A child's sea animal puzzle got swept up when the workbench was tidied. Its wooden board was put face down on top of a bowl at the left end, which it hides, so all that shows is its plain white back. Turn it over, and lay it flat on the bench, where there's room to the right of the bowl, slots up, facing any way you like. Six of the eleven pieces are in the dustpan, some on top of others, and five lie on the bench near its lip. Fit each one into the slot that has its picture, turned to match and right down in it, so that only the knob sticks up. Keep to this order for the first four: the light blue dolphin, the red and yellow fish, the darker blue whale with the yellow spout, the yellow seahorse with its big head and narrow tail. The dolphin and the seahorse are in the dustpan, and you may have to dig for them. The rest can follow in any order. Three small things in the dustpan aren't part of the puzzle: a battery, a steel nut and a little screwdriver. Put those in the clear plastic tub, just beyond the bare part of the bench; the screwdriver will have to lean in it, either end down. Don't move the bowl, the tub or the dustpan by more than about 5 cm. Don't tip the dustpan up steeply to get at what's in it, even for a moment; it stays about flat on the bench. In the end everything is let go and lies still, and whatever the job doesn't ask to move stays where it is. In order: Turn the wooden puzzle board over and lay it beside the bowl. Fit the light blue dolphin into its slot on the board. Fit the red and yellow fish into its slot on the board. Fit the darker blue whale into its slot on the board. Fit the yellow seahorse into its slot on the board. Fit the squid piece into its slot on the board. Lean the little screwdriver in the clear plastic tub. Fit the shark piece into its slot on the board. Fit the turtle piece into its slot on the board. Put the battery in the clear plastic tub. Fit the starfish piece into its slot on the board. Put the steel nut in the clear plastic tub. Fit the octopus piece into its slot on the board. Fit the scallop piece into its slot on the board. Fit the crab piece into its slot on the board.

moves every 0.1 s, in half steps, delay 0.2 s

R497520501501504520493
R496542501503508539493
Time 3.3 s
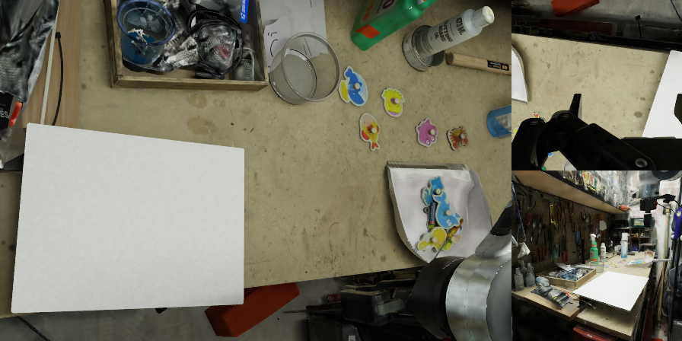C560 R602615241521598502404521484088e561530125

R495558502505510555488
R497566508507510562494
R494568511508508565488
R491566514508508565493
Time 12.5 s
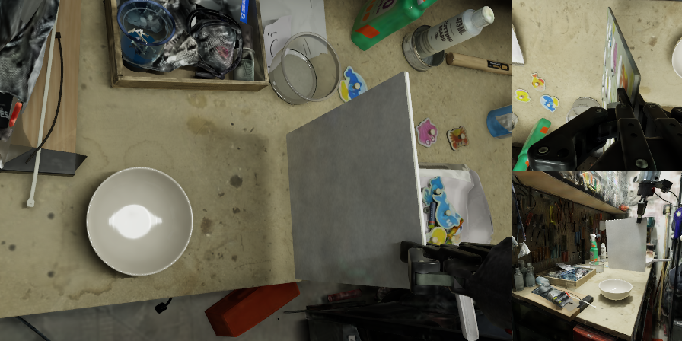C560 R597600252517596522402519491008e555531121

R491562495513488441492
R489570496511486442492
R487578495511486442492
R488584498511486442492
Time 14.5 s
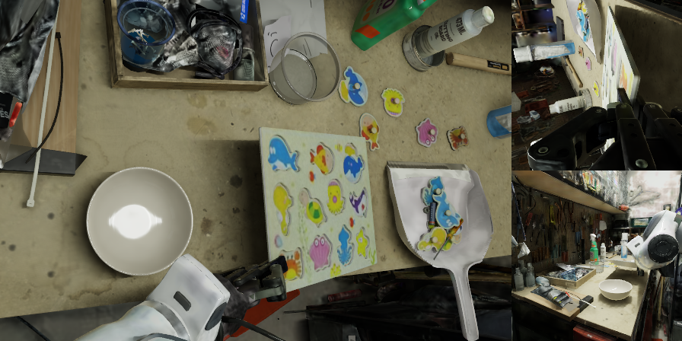C560 R591651248587536534463593497008e543530157

R475546510494490511512
R471558504493490514500
R469566504491490518509
R469570504489492519505
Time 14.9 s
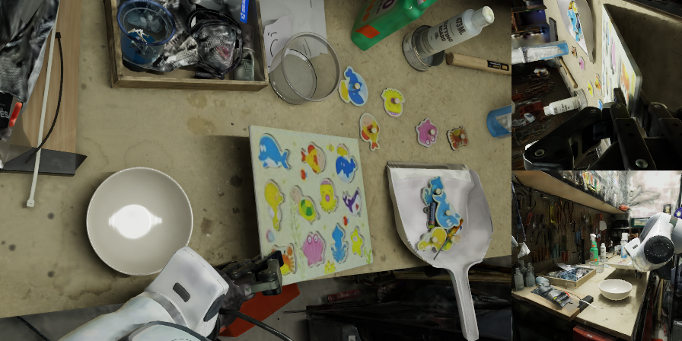C560 R590655249586539534459591498021e549530162

R471568504489492519506
R471564504491490520500
R475560504491490518500
R475556504491490518500
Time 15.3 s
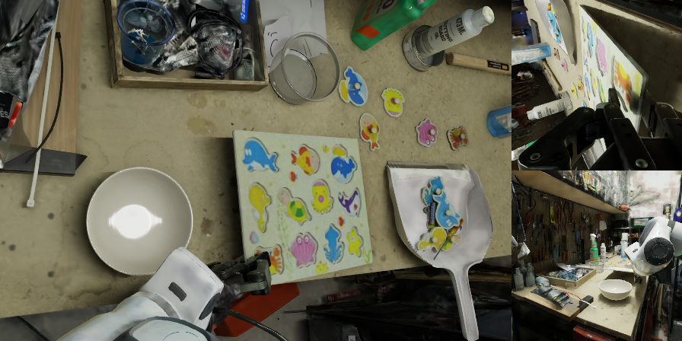C560 R588662249582546533452588497027e555531166

R473554503491490518500
R473552503491490518500
R476542502490490516500
R472538500491490514505
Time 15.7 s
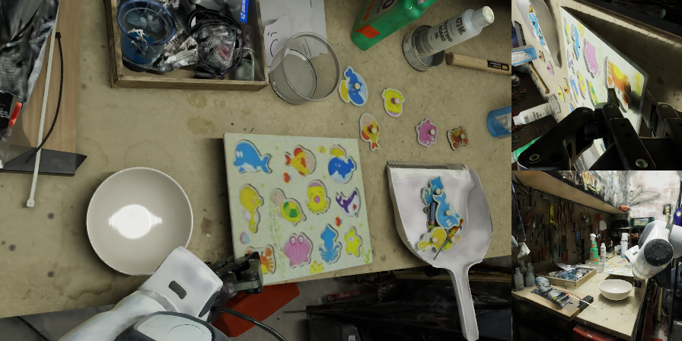C560 R586667249579551533447585497027e560532169

R470534502491488512505
R466530500491488512500
R464526500492488510500
R462522499493488508500
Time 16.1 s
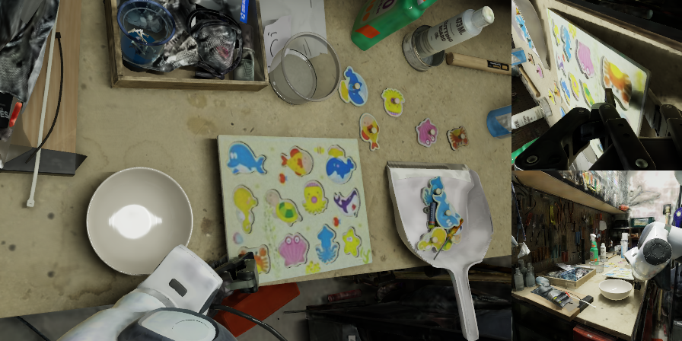C560 R585670249577555532443582496033e562533171

R460518498493490506500
R463518497493490506500
R465516498493490506500
R470514495492490504500
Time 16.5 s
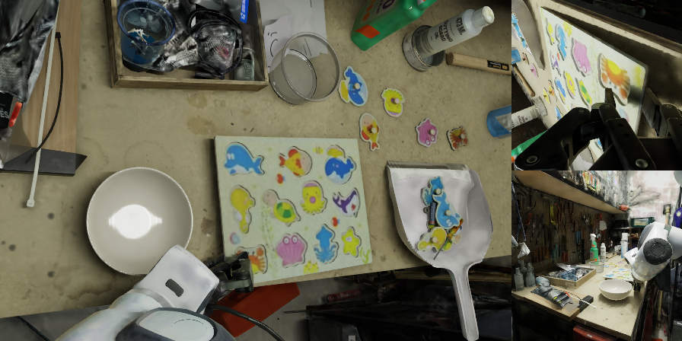C560 R583671249576556533442581496033e563533171

R472514496492490504500
R472514496492490504500
R472514496492490504500
R478512496492492504500
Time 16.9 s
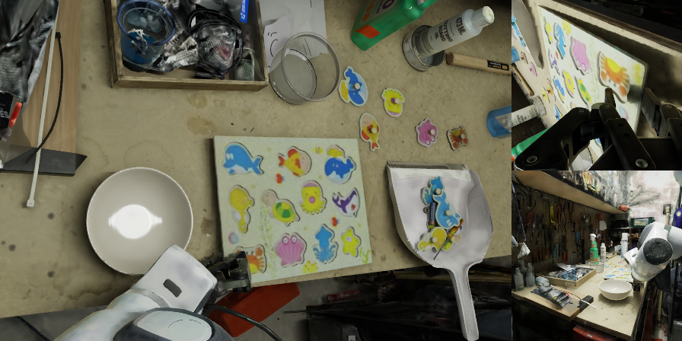C560 R582671250575557533441581495033e563533171

R488510493493494502500
R496508492494496500500
R503506492
R505504493
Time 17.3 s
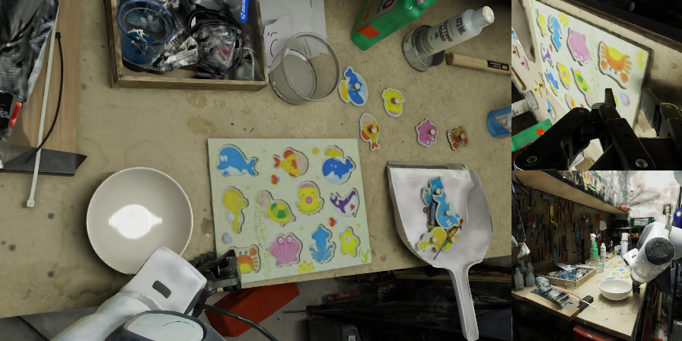C560 R579672250573558535440580492033e563533172

R503502497
hold
hold
hold
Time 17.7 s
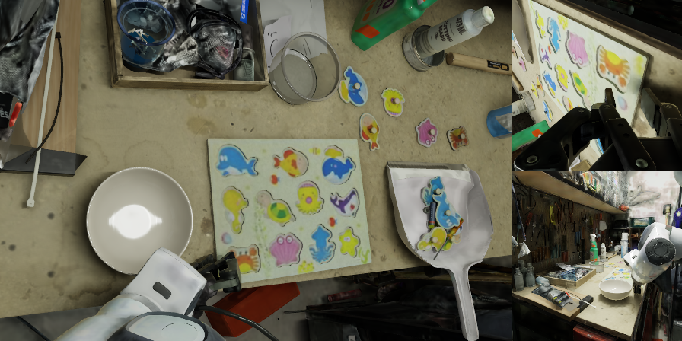C560 R580673249574559534441580491033e563533172

hold
R492492499501500503500
R484488496
R485456494
R488422493
R542402507504500501500
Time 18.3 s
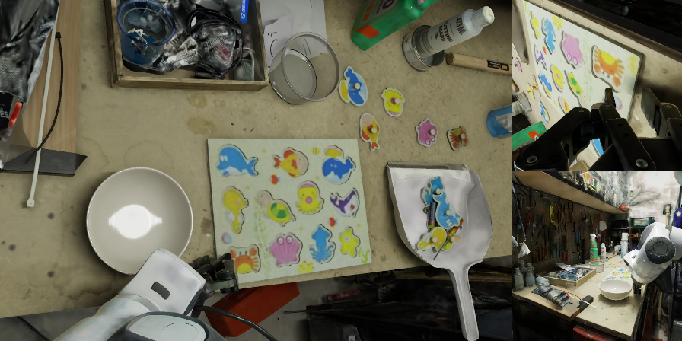C560 R577674248571562532437577490033e558532168

R598388519506500500500
R646402526505504508500
R665424526503508516500
R669452526499512527500
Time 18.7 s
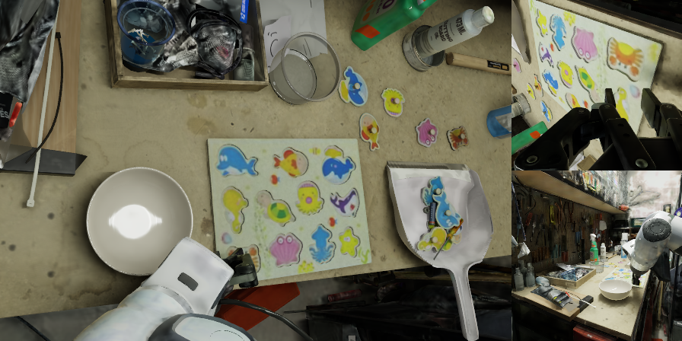C560 R585662252568566532433574490033e546530158

R666472529496512535500
R663484537494514540500
R659494543492514544500
R655504548489514547500
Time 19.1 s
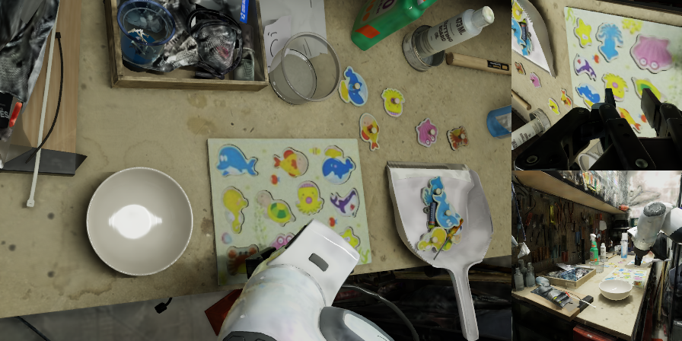C560 R613652255558577527421561496033e551529156

R654510550488514549500
R653514552488514549500
R653518552487516548500
R654520550483516547500
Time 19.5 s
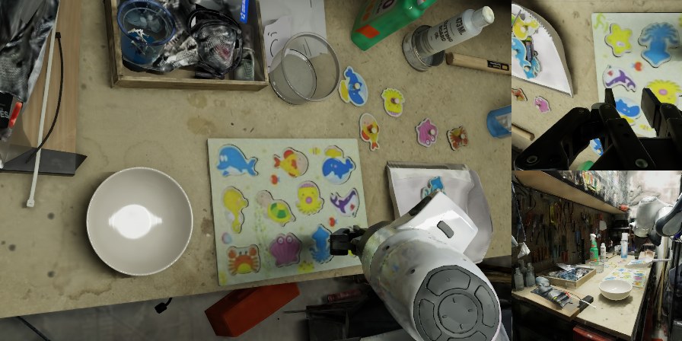C560 R634649261543588521410544502033e565530160

R655520555483516547500
R658520556483516547500
R662520557485518548500e662602581
R662522557486518544500e658622586
